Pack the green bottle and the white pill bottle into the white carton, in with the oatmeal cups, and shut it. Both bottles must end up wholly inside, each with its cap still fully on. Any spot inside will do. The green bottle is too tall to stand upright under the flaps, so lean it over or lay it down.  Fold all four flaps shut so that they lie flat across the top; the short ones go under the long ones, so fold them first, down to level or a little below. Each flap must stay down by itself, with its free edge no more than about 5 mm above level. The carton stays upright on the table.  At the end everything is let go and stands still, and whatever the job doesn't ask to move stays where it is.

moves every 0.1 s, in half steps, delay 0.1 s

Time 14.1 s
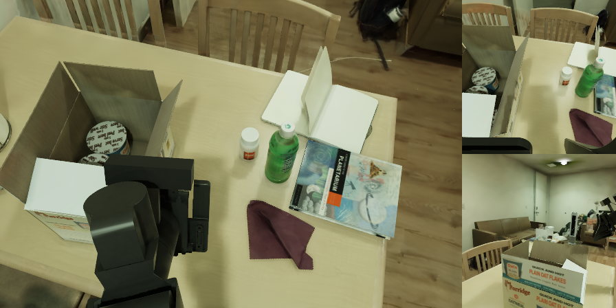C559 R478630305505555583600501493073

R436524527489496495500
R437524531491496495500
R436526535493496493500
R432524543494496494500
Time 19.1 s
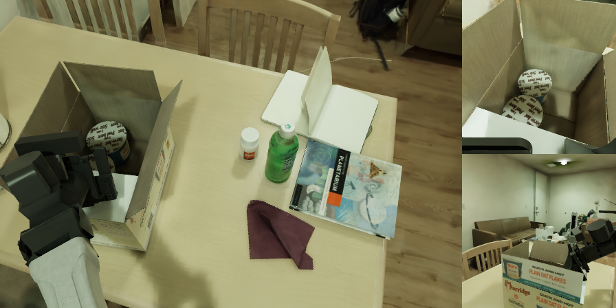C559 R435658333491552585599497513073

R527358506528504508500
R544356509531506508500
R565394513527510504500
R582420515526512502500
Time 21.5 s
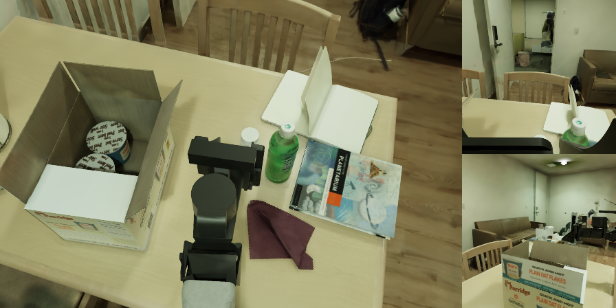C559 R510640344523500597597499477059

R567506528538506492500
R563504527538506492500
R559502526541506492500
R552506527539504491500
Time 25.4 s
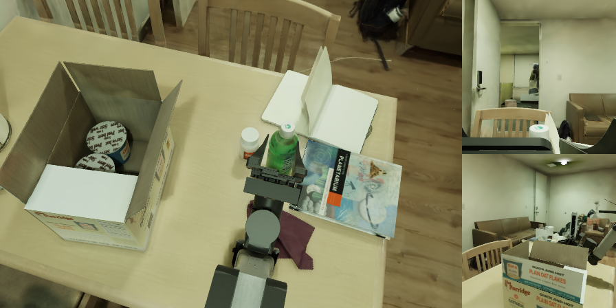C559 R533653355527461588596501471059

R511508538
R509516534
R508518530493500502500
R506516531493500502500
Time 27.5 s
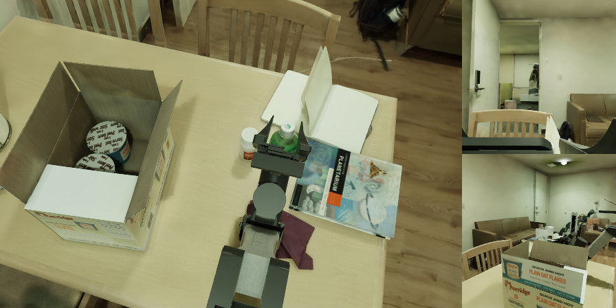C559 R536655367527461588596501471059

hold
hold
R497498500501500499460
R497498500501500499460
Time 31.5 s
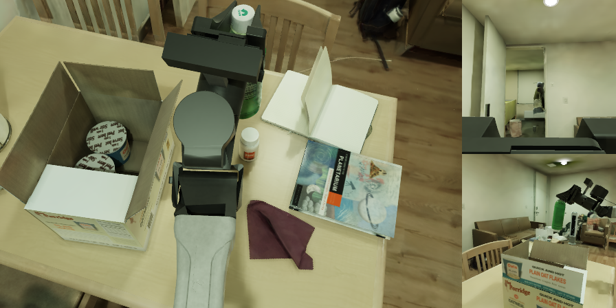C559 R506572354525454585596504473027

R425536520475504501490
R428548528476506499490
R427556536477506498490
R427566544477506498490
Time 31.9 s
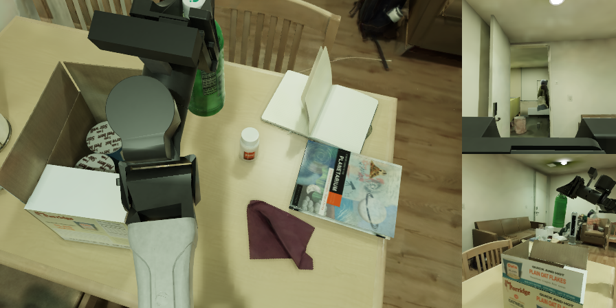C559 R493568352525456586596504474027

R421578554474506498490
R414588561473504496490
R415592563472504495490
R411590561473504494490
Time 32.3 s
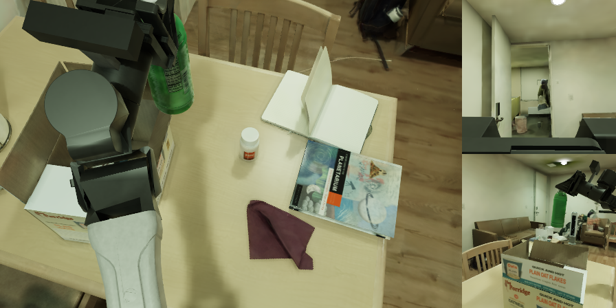C559 R480568353526458587596505474027

R409586557473504494490
R411580553476504493490
R413578550476502493490
R422580550477502492490
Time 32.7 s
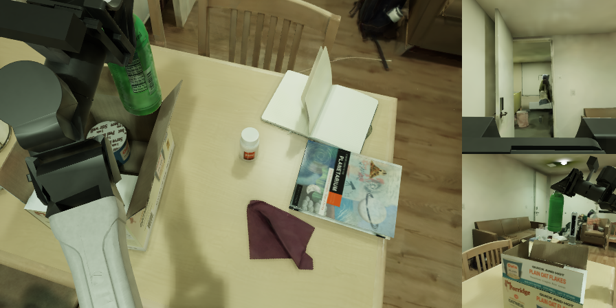C559 R466569356526461588596505473027

R430580550476502491490
R439584549476502491490
R453584546477502489490
R456584546477502489490
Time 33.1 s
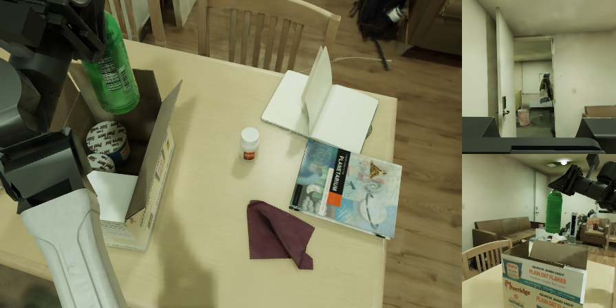C559 R459570357527463589596505473027

R456582546477500489490
R453580546480500489490
R450582546479498488490
R450582546479498488490
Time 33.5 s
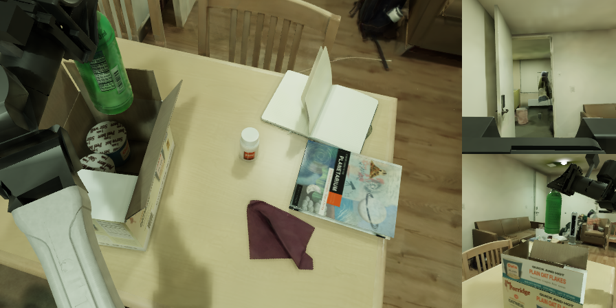C559 R457570357529463588596505471027

R453582546479496488490
R456582546479496488490
R454582545479498488490
R457580545480498489490
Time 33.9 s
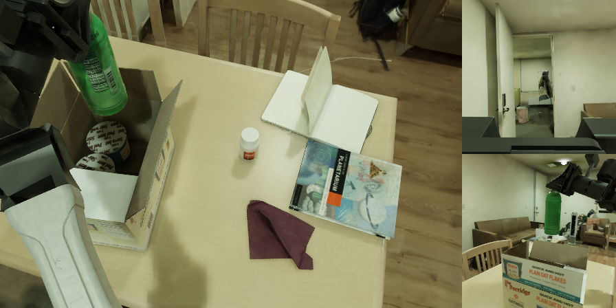C559 R455570357529464589596505471027

R460580545480496489490
R464582543480496486490
R467582543481496488490
R467580543481496488490
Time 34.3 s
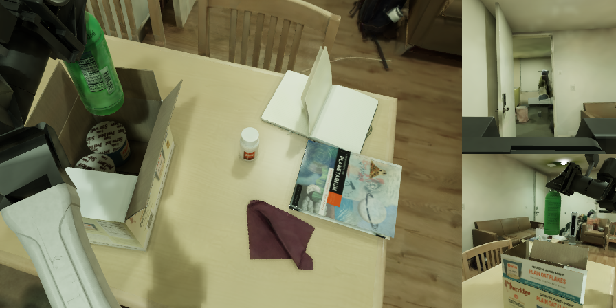C559 R454570357529464589596505471027

R467580543481496488490
R467578543481496488490
R471570539483496489490
R478552526487498490490
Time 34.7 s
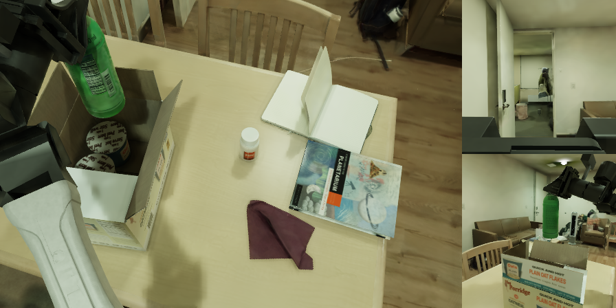C559 R452578362528468591596501471027

R489522509494498494490
R497492494
R505474489506498503490
R507470487507500504490
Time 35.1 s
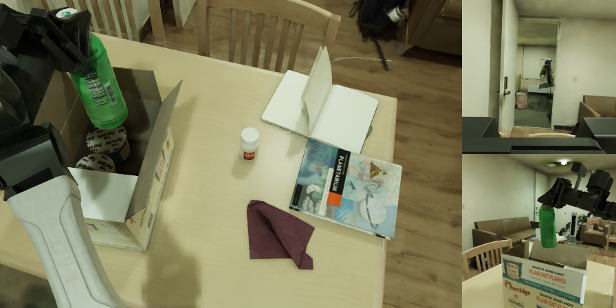C559 R449585364525473593596495472027

R508472489507500504490
R510472487507500504490
R510472487507500504490
R508472489507500504490
R508474489507500504490
R508474489507500504490
R508488491504500504490
R508502497500502503490
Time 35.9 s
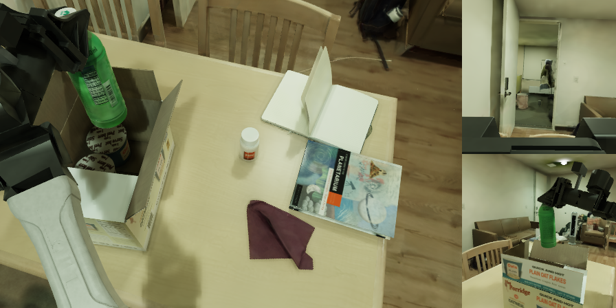C559 R449584364525472593596496473027

R504536507493502502490
R502570518487502502490
R501592525483502500490
R498608531480504500490
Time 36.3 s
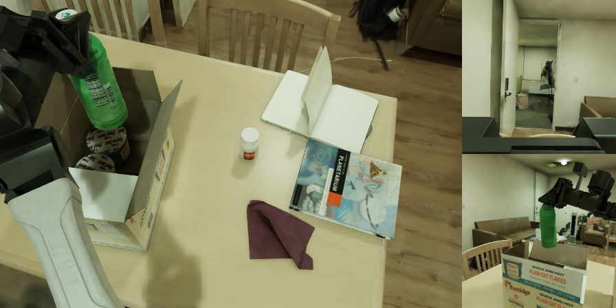C559 R449588364525474593596495473027

R498608531482504502490
R501598528483504503490
R505602527485506505490
R508608527483506503490
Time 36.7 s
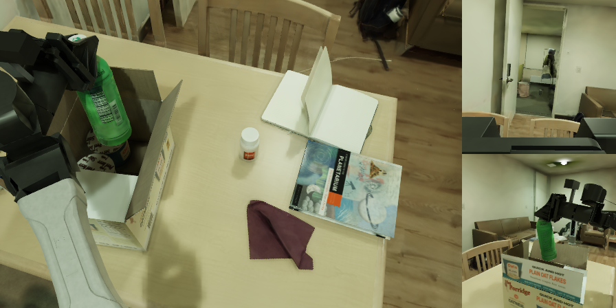C559 R447600367524481595596491474027

R510612527483506503490
R512618525482508502490
R516618524483508503490
R516608521484508502490
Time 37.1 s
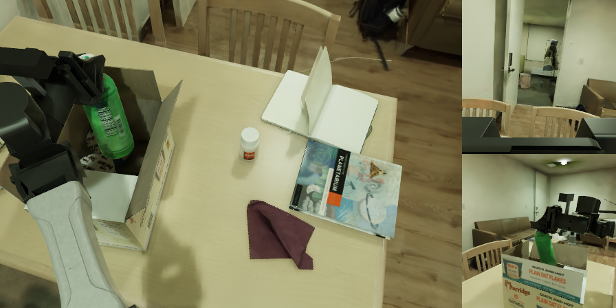C559 R446614369523488597596490475027

R516616521483508503490
R516620521482508502490
R516614521484508502490
R516626518480508500490
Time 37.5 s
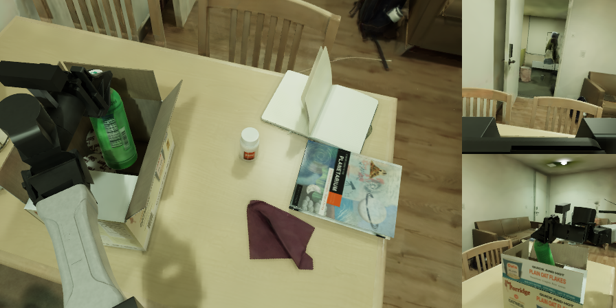C559 R446624370524493597596489476027

R515640517480508500490
R513630515480508500490
R514630505479508499490
R514626497480510500490
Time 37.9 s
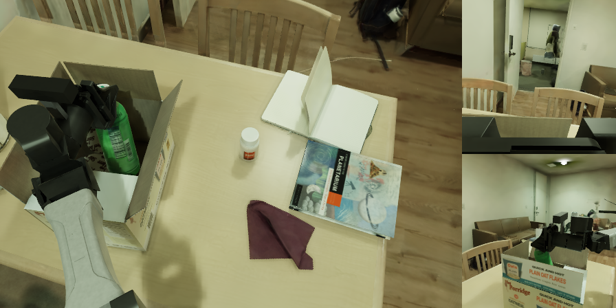C559 R446633370524497597597489476027

R515630490479510499490
R515626484480510500490
R514606488486510500490
R515602490487510499490
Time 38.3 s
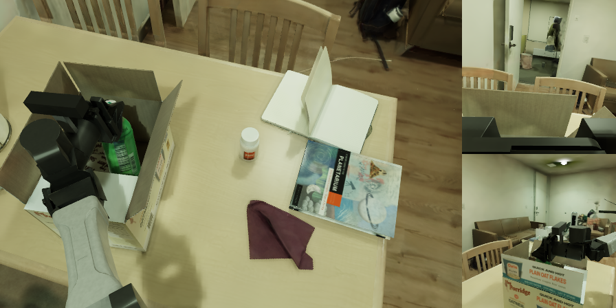C559 R446643369524500597597490476027

R518612493482510496490
R517614494482510496490
R516594504483510498490
R513590510482510496490
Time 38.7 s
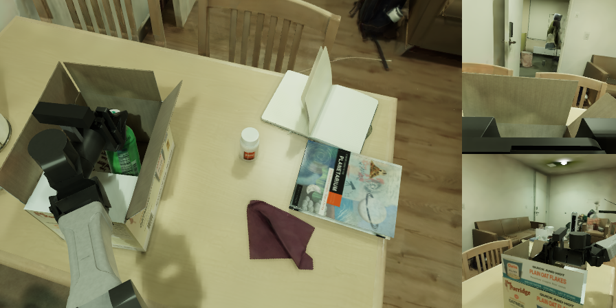C559 R447649368524502597597490477027

R513590515477508495490
R509592520474508495490
R509590522470506494490
R509584522470506494490
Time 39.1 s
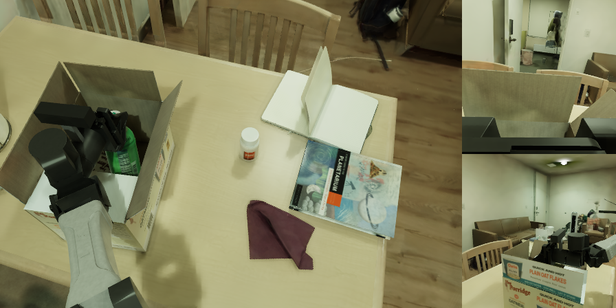C559 R446652369524506597597489477027

R510584524472506495490
R510586524470504496490
R510588524470504496490
R509590522470504496490
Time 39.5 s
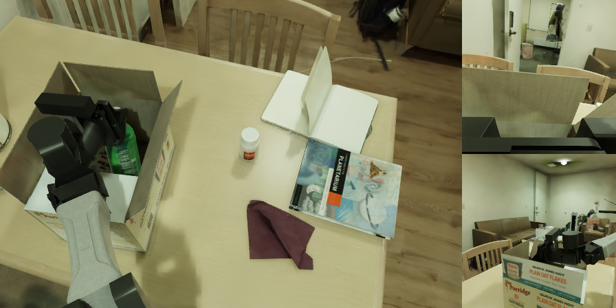C559 R446652372524510597597487477026

R509590522470504496490
R509592520469504495490
R509592520469504495490
R509594517469502495490
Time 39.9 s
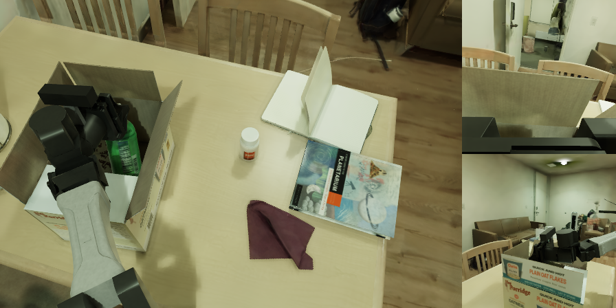C559 R446654375523516596597486479026

R509594517469502498490
R510594515469504498490
R510594515470504496490
R512594514470504496490
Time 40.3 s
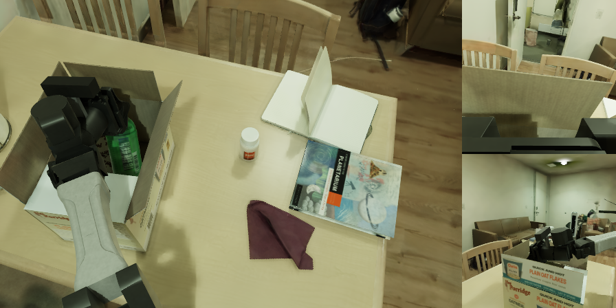C559 R445655378522521595597485481026

R510596513470504496490
R509596514470504496490
R511594508473504496490
R511596508473504496490
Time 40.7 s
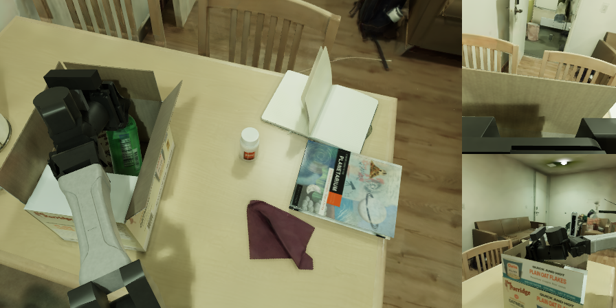C559 R445656380520525595597484483026

R513596507474504495490
R511594508474504495490
R514596508474504495490
R513594510474504495490
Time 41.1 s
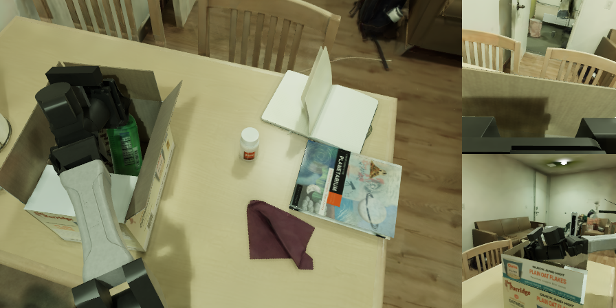C559 R444658382519528594598484485026

R516594507477504495490
R516592501477506495490
R518592495477506495490
R518592495479506493490
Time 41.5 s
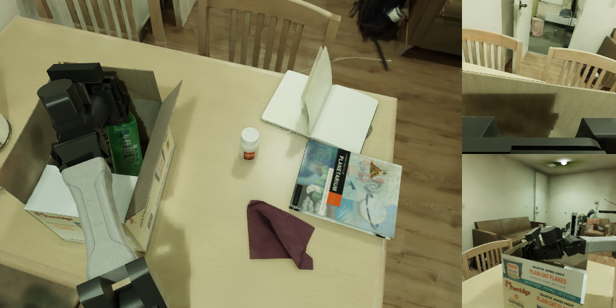C559 R444658384518529594598484487026

R518590495479506493490
R518590495479508493490
R518588495479508493490
R514582494481506493490
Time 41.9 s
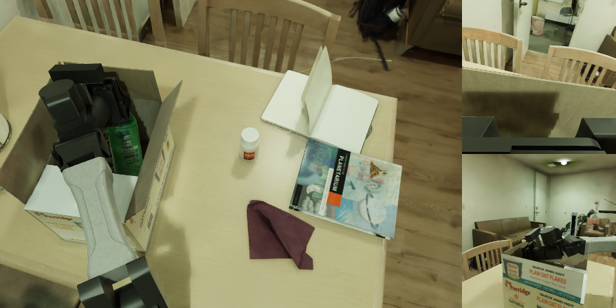C559 R444663384518532593598484487026

R513554493486504495490
R511512494496504496490
R504496496
R504496496
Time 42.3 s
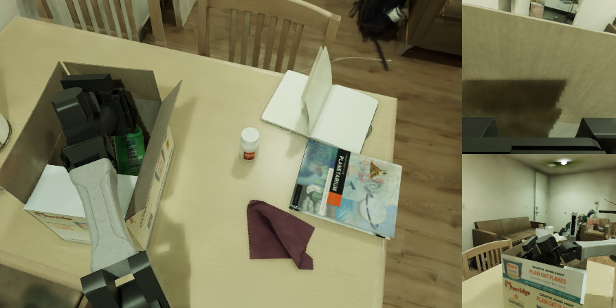C559 R446670383520537591597482486026

R504496496
R501496496
R501498496
R500498497
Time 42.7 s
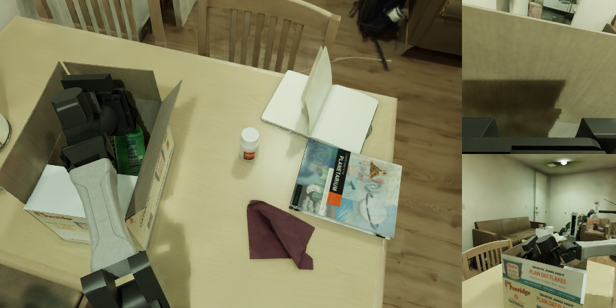C559 R446670383521536591597481485026

hold
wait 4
R500498497499498499521
R500498497499498499521
R500498497499498499520
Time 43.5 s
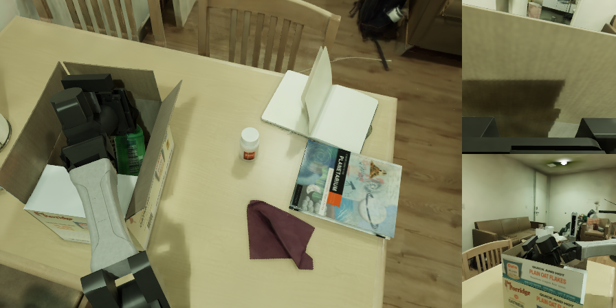C559 R446670383521536591597481485036

hold
R499494499
R499494499
R497492500
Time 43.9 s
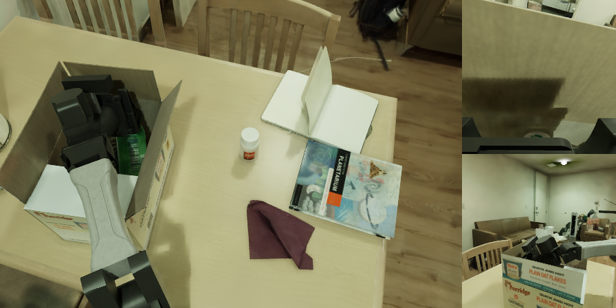C559 R447671383522537590597480485045

R497492500
R497480500504500504500
R496472499506500506500
R496446496513502510500
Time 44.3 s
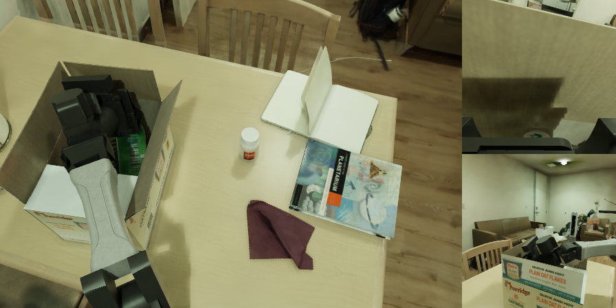C559 R447670383522537590597480485045

R496426493517504514500
R494402483522506518500
R492382479526508522500
R487370465525510524500
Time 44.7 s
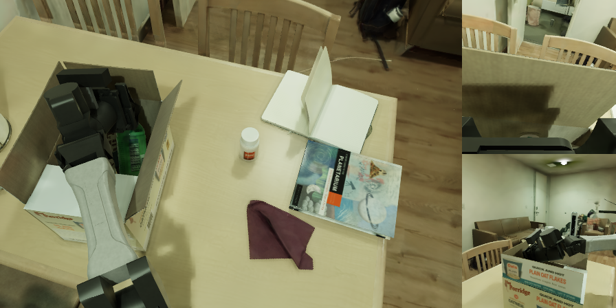C559 R448661380522535591597483484045

R481364457525508524500
R499376449517506522500
R521394446510506518500
R557438461499504513509
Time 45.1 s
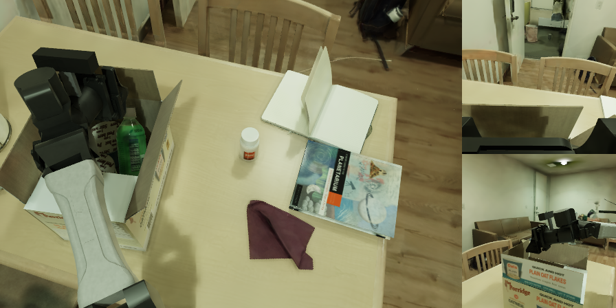C559 R448634372520524595598496480045

R572478477492502509509
R585512493487502505506
R591530501485500505506
R585532501485496505506
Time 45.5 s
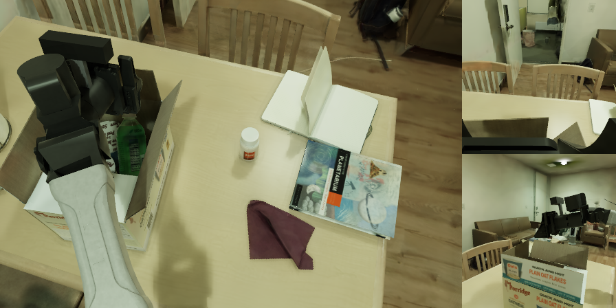C559 R459626368523525594597498477056

R572520500486492506500
R572506497489492506505
R573500496490492504505
R572502494492490503500
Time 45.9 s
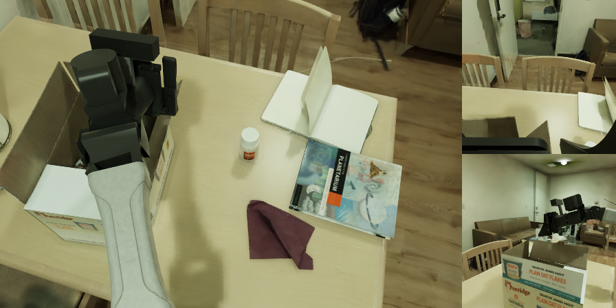C559 R476628367523531592597499476065

R573518493490490502505
R573534493490490502505
R571542496490490502500
R566550500494490503500
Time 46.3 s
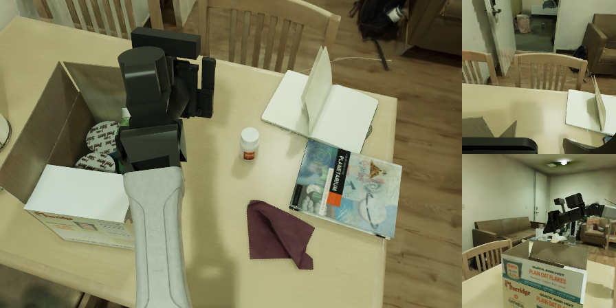C559 R490630363522537590597498477069

R562548504500488503500
R557544504506488503500
R551540510510488501500
R550538514513490501500
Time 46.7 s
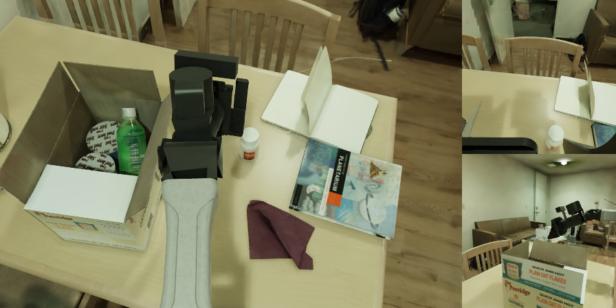C559 R502642360520543588598497479069

R547536515516490501500
R543544519516490501500
R539550523516492501500
R535550528516492501500
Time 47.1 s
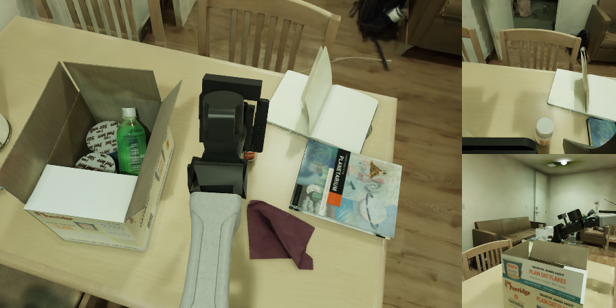C559 R509651358518543588598498481069

R525556532516492501500
R519564538514494500500
R514574541513494498500
R509588545511494500500
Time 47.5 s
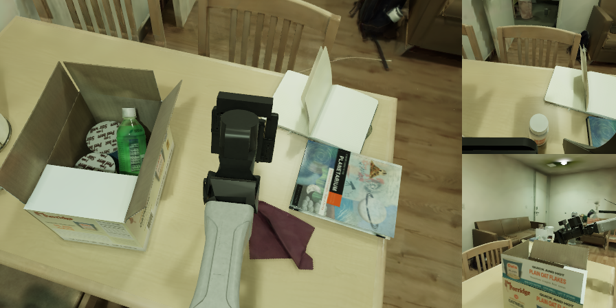C559 R513659359517540590598498482069

R508600544506496500500
R509604539
R509588534
R509572531
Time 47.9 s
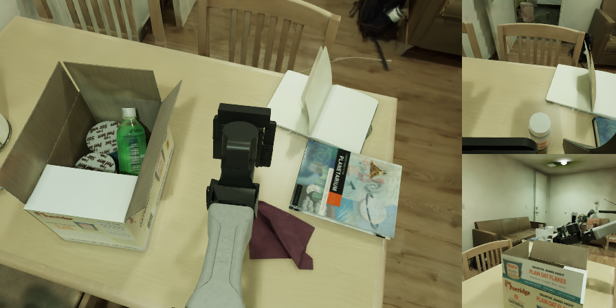C559 R513670362516538591599498483069

R509564528
R508564524
R508568521
R507570518
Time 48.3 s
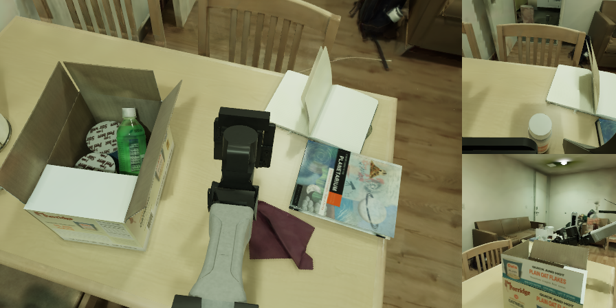C559 R513672364516536592599498483069

R507568518
R506568517
R507568515
R506568514
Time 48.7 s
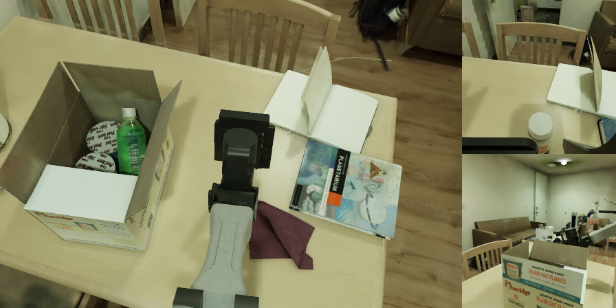C559 R513675365516535592599498483069

R506564514
R507558513
R506554511
R506552511
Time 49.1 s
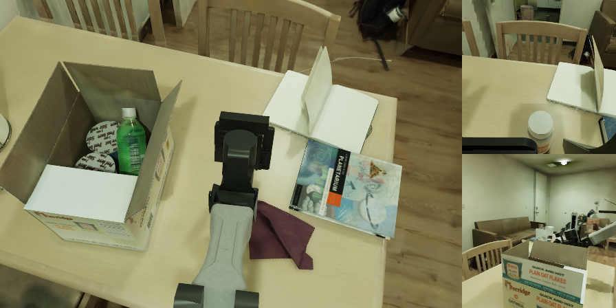C559 R513676365516535592599498483069

R506554511
R506554511
R504550507494498503500
R503534503
R500512503
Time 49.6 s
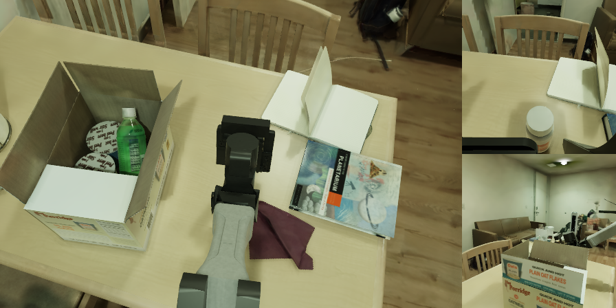C559 R514683366515538591599498484069

R499496504
R499494504
hold
hold
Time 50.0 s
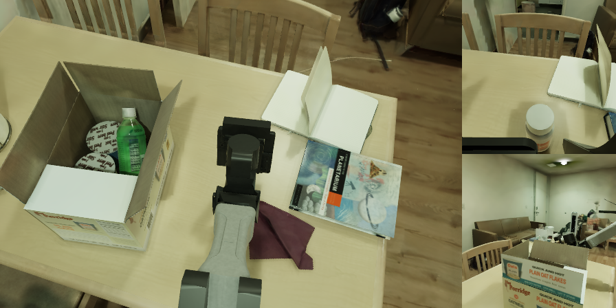C559 R514683366515537592599499484069

hold
R502502507
R503504514
R506510534
R510508548
R511496544
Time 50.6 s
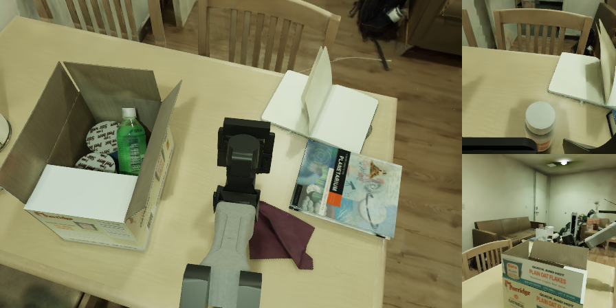C559 R514687370515538591599499484069

R509492537
R509494531
R509496531
R508502524
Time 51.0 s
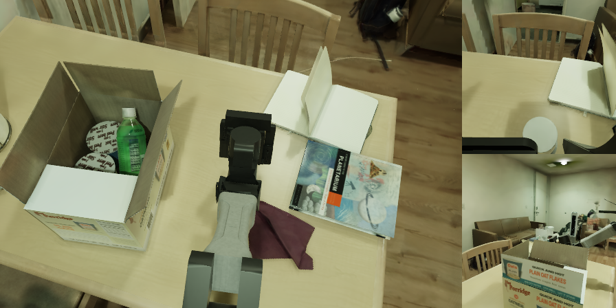C559 R515686376515535592599499484069

R506506514
R506506514494500500500
R506506514494500500500
R506504517
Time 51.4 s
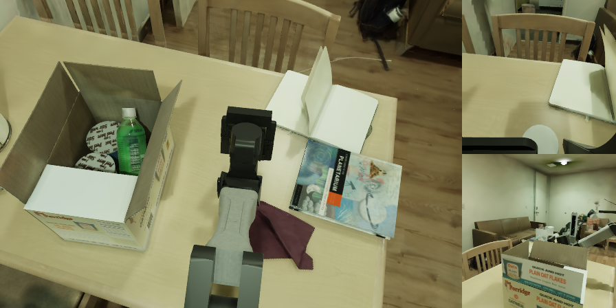C559 R516687378515535592599499485069

R506504514
R504504507
R503502503
hold
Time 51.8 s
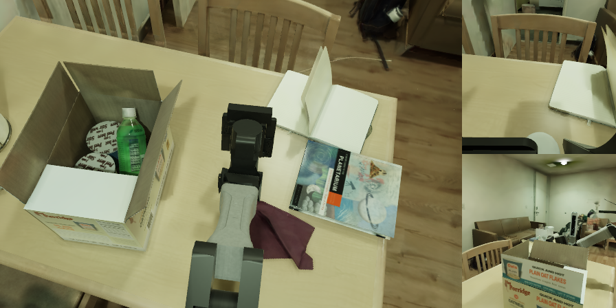C559 R516688380515535592599499485069

hold
hold
hold
hold
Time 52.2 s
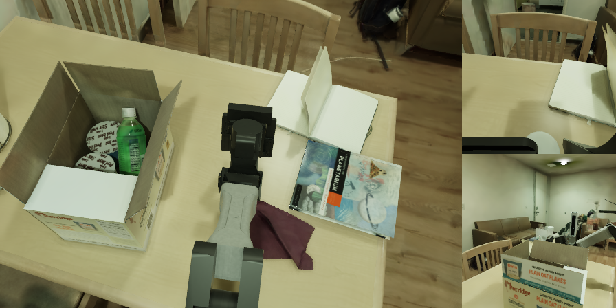C559 R516688380515536592599499485069

hold
R503506497
R501506499
hold
